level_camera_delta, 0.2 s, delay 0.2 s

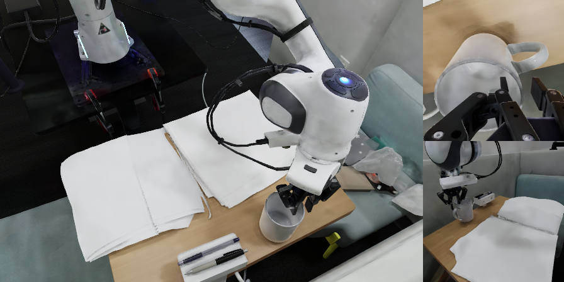R 209 614 279, 3 99 -13, 98 0 17, 33. Camera 717, 0 79 61, 100 0 0

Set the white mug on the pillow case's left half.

R500497498499500500501
